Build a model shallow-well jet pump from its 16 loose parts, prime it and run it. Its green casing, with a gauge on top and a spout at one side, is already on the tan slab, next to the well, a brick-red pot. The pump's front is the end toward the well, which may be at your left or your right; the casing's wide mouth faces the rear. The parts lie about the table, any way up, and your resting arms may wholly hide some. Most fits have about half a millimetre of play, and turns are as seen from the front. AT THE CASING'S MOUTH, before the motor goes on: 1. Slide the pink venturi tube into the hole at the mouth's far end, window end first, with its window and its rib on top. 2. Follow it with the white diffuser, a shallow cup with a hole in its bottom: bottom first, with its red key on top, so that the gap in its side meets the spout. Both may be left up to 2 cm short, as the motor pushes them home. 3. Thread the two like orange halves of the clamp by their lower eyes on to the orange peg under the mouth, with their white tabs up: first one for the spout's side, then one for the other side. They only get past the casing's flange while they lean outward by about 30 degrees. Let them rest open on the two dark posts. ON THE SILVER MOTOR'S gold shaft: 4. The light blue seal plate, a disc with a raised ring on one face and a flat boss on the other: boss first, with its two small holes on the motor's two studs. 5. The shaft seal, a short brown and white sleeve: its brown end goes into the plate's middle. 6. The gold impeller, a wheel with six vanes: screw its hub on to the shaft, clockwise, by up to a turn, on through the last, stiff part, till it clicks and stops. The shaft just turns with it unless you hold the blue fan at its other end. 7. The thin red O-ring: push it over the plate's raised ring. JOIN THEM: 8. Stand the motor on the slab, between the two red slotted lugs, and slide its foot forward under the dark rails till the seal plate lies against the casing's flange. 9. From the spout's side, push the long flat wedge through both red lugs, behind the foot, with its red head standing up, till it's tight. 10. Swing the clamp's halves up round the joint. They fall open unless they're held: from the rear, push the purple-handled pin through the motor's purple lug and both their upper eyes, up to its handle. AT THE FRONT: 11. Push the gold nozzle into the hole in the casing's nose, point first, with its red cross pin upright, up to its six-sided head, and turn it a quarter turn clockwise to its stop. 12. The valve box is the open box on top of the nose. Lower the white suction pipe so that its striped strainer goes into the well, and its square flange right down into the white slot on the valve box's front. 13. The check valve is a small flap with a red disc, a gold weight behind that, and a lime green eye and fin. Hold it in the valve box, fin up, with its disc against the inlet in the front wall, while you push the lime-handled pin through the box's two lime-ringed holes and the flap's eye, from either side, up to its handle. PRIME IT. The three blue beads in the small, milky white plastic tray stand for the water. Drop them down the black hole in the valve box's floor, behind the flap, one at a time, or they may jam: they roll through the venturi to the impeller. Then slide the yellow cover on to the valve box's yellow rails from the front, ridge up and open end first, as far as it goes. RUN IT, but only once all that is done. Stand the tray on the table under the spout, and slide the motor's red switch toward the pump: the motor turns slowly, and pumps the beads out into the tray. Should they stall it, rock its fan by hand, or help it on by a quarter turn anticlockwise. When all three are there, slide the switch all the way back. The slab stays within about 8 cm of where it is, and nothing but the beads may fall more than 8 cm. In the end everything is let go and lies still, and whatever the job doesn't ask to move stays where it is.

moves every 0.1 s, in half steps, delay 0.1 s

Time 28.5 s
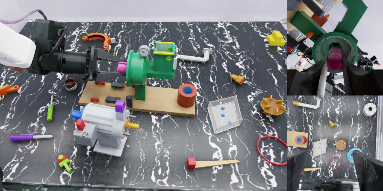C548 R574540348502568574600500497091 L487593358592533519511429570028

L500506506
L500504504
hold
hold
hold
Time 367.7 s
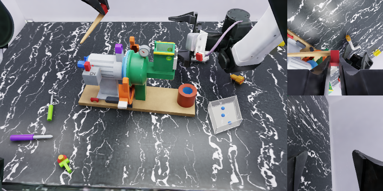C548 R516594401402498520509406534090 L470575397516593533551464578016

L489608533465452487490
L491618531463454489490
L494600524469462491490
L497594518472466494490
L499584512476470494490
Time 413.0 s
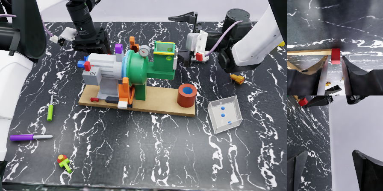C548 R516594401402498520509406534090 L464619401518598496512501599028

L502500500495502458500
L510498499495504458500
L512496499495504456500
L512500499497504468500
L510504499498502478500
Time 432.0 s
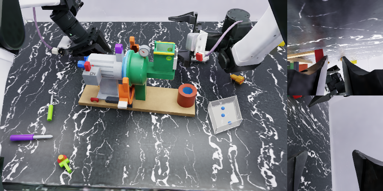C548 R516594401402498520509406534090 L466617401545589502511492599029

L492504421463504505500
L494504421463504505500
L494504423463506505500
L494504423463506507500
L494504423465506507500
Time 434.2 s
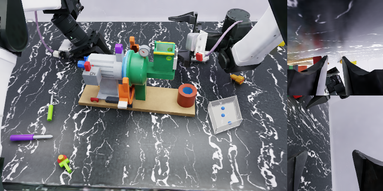C548 R516594401402498520509406534090 L466620402546589501511493599029

L501482512
L501484512
L501490508
L500496502
hold
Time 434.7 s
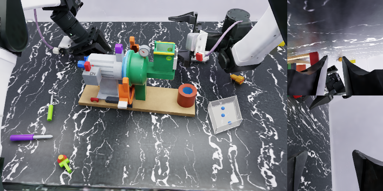C548 R516594401402498520509406534090 L466617404546589503511491599029

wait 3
L500494500
L500484500
L500474500
L502466502
L501470492498500500500
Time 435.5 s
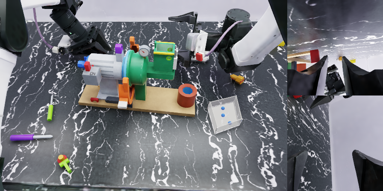C548 R516594401402498520509406534090 L466615404546589503511491599029

L500478480494500502500
L499484468490502503500
L499484462488502503505
L497482458488502503505
L498480454488502503500
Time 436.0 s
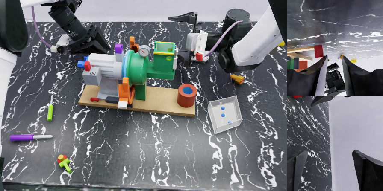C548 R516594401402498520509406534090 L466615401545589498511496599033

L498482454488502503500
L498484448486502503500
L498492452486504503500
L499498458488504503500
L500494472494504504500
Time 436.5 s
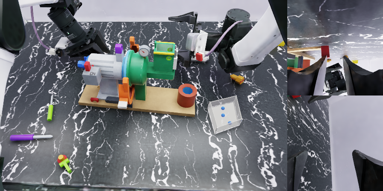C548 R516594401402498520509406534090 L465615397545589495511500599033

L500500476496502504500
L500504476496504504500
L500506476496504504500
L500510478496502504500
L500516478496502504500
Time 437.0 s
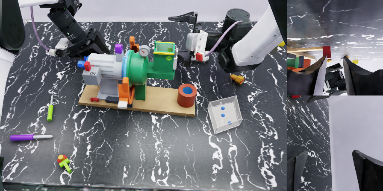C548 R516594401402498520509406534090 L466615397546589495511500599033

L498516478496502504500
L498516478494502506500
L496514478494504506500
L496514478493502508500
L496514478493502508500
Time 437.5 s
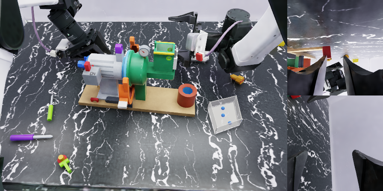C548 R516594401402498520509406534090 L466615397547588495511499599033

L496514478493504508500
L496514480493504508500
L496514480493502508500
L496514480494502506500
L496514480494502506500
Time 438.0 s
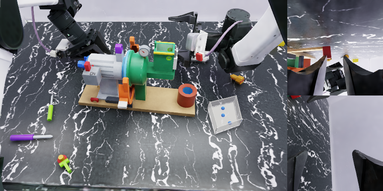C548 R516594401402498520509406534090 L466616396546589495511500599033

L499508488494502504500
L505486512504502496500
L506480523509500493500
L506482525511498493500
L505490518506498494500
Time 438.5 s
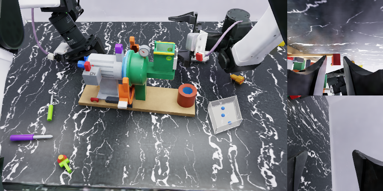C548 R516594401402498520509406534090 L465618393541590490513505599033

L505494514504498494500
L505494512504498494500
L503498510502498494500
L502502504
hold
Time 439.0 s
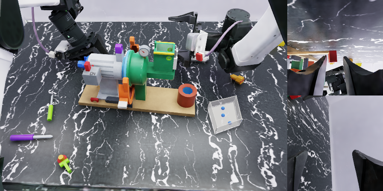C548 R516594401402498520509406534090 L466617394544590492513502599033

hold
hold
L498504498
L498504498
hold
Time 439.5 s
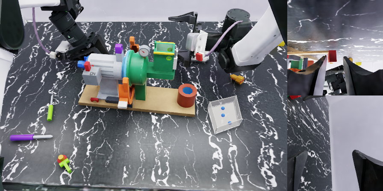C548 R516594401402498520509406534090 L466617394544589492513503599033

hold
hold
hold
L500500500500500500513
L500500500500500500513
L500500500500500500509
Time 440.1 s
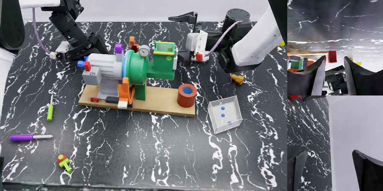C548 R516594401402498520509406534090 L466617394544589492513503599045

hold
L504500498500504502500
L508500497500508502500
L512502495500512502500
L513500493500514502500
L515498487500518504500
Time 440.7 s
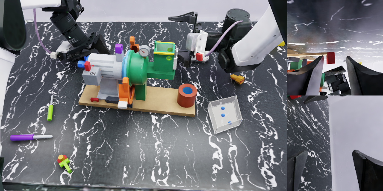C548 R516594401402498520509406534090 L466618395544589492514502599045

L519496483500520504500
L519496483500520504500
L517498483500520504500
L515500483498520506500
L513502483498520506500
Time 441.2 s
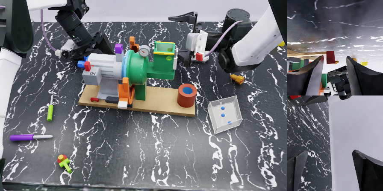C548 R516594401402498520509406534090 L470618395544589489523501597045

L509500483498516506500
L504500480498512506500
L499498482498510506500
L497498488500508506500
L497498488500506506500
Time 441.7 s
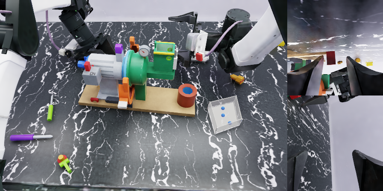C548 R516594401402498520509406534090 L471618394543589486527502596045

L499498490500506506500
L499498492500504506500
L501496492
L500496498
L500494502
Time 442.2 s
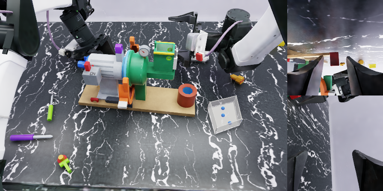C548 R516594401402498520509406534090 L471619392540590484529503596045

L498494504
L498494504
L500494502
L500494502
L500494502
L500494502
L500494502
L500494502
L500494502
L502492502
L502490502
L502490502
L502488502
L504486502
L504486502
L504486502
L502488502
L502488502
L504488502
L502488502
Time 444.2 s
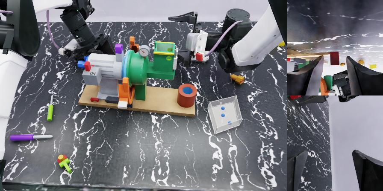C548 R516594401402498520509406534090 L471618393540590485530503595045

L502492500
L502494498
L502496498
hold
L502496500
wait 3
L502498500500500498495
L502500500500500498495
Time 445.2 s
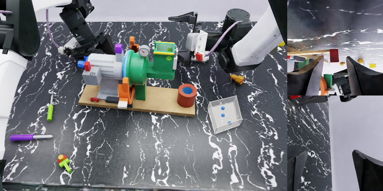C548 R516594401402498520509406534090 L471617393540591485530503595045

L502500500500500500494
L502500500498500500494
L502502500498500500495
L502502500500500498494
L500508498498500500494
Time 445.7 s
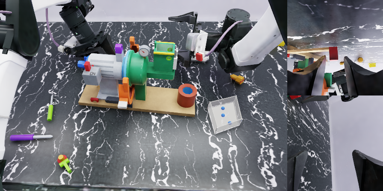C548 R516594401402498520509406534090 L471616393540591486530502595036

L500510496498500500494
L498510496498500500494
L500510496498500500494
L500510498498500500494
L500506500500500500494
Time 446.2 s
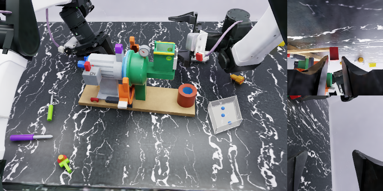C548 R516594401402498520509406534090 L471616392540590485530503595026

L500504502500500500494
L500504502500500500494
L500504502500500500494
L500504502500500500494
L500504502500500500494
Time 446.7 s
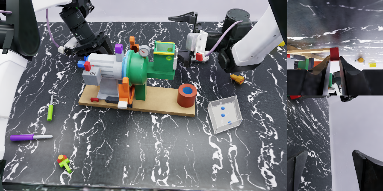C548 R516594401402498520509406534090 L471617392540590485530503595017

L500504502500500500494
L500502502500500500495
L500504502500500500495
L500502502500500500507
hold
hold
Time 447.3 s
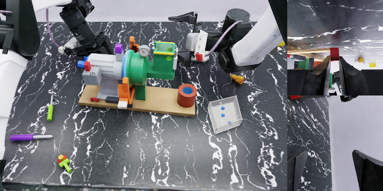C548 R516594401402498520509406534090 L471617392540590485530503595017

hold
hold
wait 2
L500504500
L498506498
L498506498
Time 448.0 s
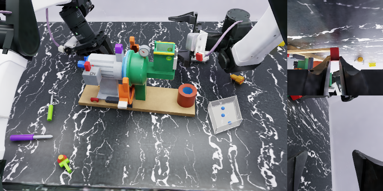C548 R516594401402498520509406534090 L471616393540590485530502595017

L500506498
L498506498
L498506498
L498504498
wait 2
L492502499500496500500
L486500501500492500500
L482500499498488498500
L482498497498488500500
L478496496500486504500
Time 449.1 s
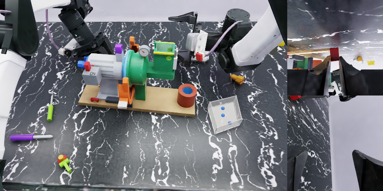C548 R516594401402498520509406534090 L471617393544589485528502596017

L476494494500486506500
L472494494500484506500
L472494494498484506500
L471494492498484506500
L471494492498486506500
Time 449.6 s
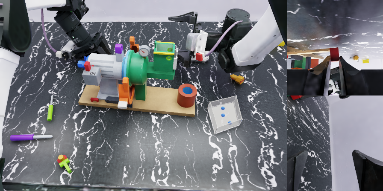C548 R516594401402498520509406534090 L470617393547588489521501598017

L469492490498484506500
L467492489495484508500
L471492488497488508500
L475492488497492510500
L479492488497496508500
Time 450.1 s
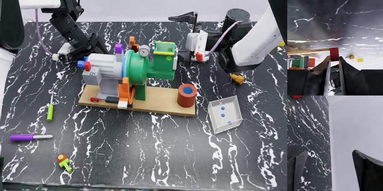C548 R516594401402498520509406534090 L468617393549587492514501599017

L481492486497498510500
L481490486497498510500
L481490486497498510500
L483490487497498508500
L485490487497498508500
L493492489
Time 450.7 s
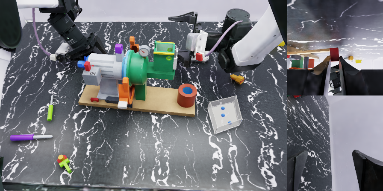C548 R516594401402498520509406534090 L466617393546588492512502599017

L499492492
L502494494
L504494496
L504494498
L502496500
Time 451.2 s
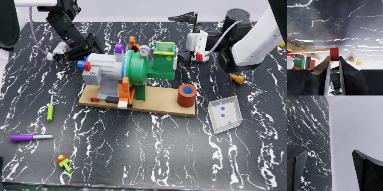C548 R516594401402498520509406534090 L465616392544589491512504599016

L502498502
L502498504
L504498504
L504498504
L504498506
L502498506
L502498506502500496514
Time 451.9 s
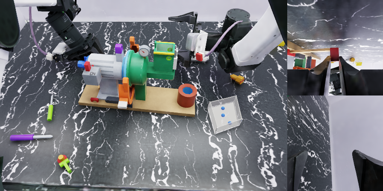C548 R516594401402498520509406534090 L465616391544589490512505599016

L502498506502502496513
L504498504502502498510
L506496506
L506496506
L503498508
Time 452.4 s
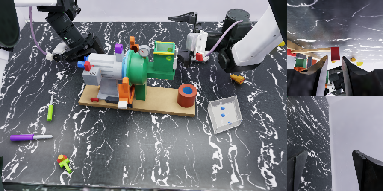C548 R516594401402498520509406534090 L465616391544589490513505599029

L501498508
L502500504
L502502502
L502506498
L502506498
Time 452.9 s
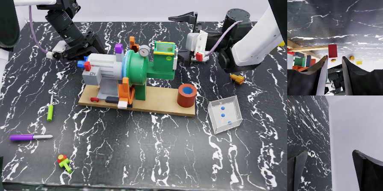C548 R516594401402498520509406534090 L465615392545589492513503599029

L500506500
L500506500
L500506500
L500506498
L500506498
L500508498
L500508498
L500506498
L498506498500498500509
L500506498500498500509
L498508498498498500507
L498508498
L498506498
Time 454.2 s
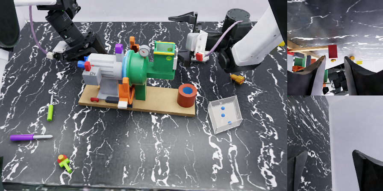C548 R516594401402498520509406534090 L465615392545589492513503599037

L498508498
L498508498496498502500
L498508498
L498510498
L496508496
L496508498
L496508498496498504500
L494508496494498504500
L494508498494498504500
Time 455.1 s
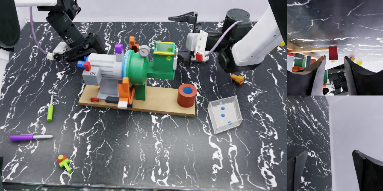C548 R516594401402498520509406534090 L465616392545589491513504599037

L494506498494498504500
L494502500496496504500
L494498502
L494496502
L494496502
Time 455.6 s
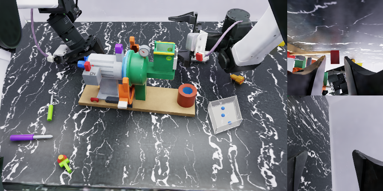C548 R516594401402498520509406534090 L465618391545589488512507599037

L494496502
L494496502
L494496504
L494496504
L496496504
hold
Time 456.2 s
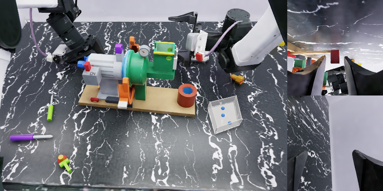C548 R516594401402498520509406534090 L464618391544589489511507599037

hold
hold
hold
L502498500502502500494
L502498500502502500494
L502498500502500500488
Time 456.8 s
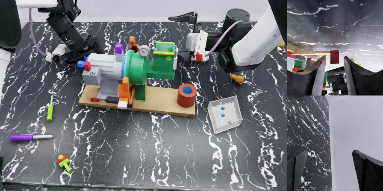C548 R516594401402498520509406534090 L464618391543589488511508599034

L502498500502500500488
L502498500502500500488
L502498500502500500488
L502498500502500500489
L500498500502500500492
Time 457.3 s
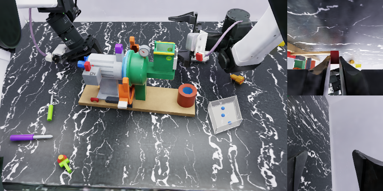C548 R516594401402498520509406534090 L464618391543589488511508599016

L500498500500500500493
L500498500500500500494
L500498500500500500494
L500498500500500500504
hold
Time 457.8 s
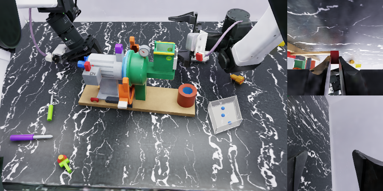C548 R516594401402498520509406534090 L464618391543589489511508599016

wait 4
L502498500502502500500
L506498498
L506496498
L506496496502504500500
L508496497
L508496497
L510496497504504500500
L510494497504504500500
L510494495504504498500
L512494495504506498500
L512494495504506498500
L512494495504506498500
L513494493504506498500
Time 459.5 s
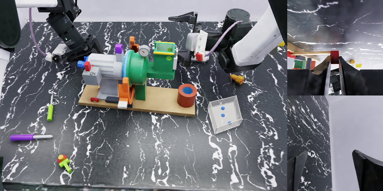C548 R516594401402498520509406534090 L464618391543590489511506599016

L511494491504506498500
L511496489
L509496489
L509496489
L509496489
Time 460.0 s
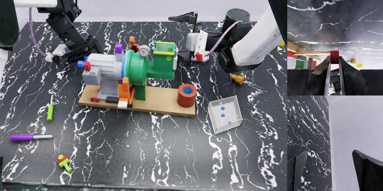C548 R516594401402498520509406534090 L464617390543590490512506599016

L509496489
L509496489
L509496489
L509496487
L509496487
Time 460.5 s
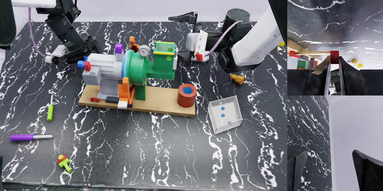C548 R516594401402498520509406534090 L464617388543590490512506599016

L511496487
L511496491
L511496493
L510496495
L510496495
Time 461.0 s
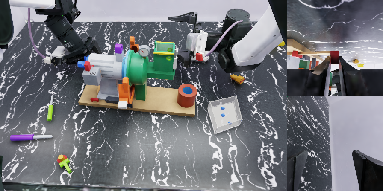C548 R516594401402498520509406534091 L464617387543590490512505599016

L510496495
L510496495
L510496495
L508498495
L506498496
L504500496
